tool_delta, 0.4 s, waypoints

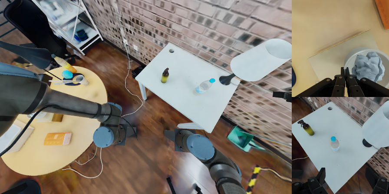R 514 328 124, -9 87 49, 99 0 17, 87. L -870 615 151, 1 100 0, -37 1 -93, 4. Camera 761, -4 95 32, 100 5 0

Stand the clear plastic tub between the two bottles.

R500500500500500500500 L508496488500500500496
